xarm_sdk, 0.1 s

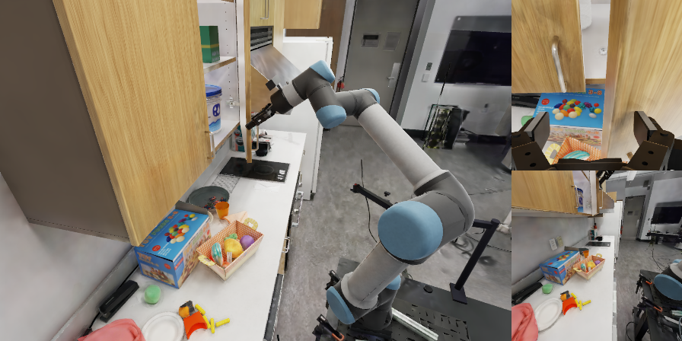R 504 -155 863, 78 -2 -62, -2 -100 0, 70. Camera 282 697 1168, 21 -84 -49, -97 -24 0
arm.set_servo_cartesian([503.8, -154.8, 862.6, -179.7, -51.7, -1.6])
arm.set_gripper_position(704)

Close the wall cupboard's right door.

arm.set_servo_cartesian([515.2, -150.3, 863.6, -179.7, -51.7, -0.8])
